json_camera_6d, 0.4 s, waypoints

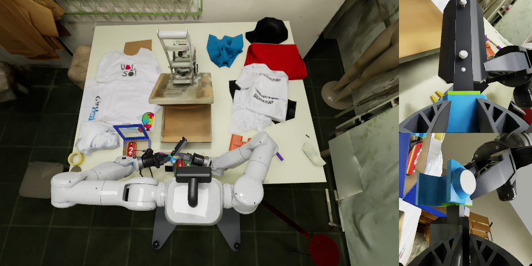R -123 120 1173, -96 -28 4, -5 3 -100, 6. L -184 145 1182, 86 -14 49, 50 42 -76, 30. Camera 1343, -1 -32 -95
{"right": {"position": [-0.123, 0.120, 1.173], "rotation": [-0.282, 0.959, 0.042, -0.052, 0.029, -0.998], "gripper": 0.006}, "left": {"position": [-0.184, 0.145, 1.182], "rotation": [0.097, -0.897, -0.431, 0.498, 0.418, -0.760], "gripper": 0.030}}

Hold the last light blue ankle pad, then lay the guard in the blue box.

{"right": {"position": [-0.126, 0.124, 1.173], "rotation": [-0.280, 0.959, 0.041, -0.051, 0.028, -0.998], "gripper": 0.000}, "left": {"position": [-0.184, 0.145, 1.182], "rotation": [0.096, -0.897, -0.432, 0.496, 0.419, -0.760], "gripper": 0.000}}
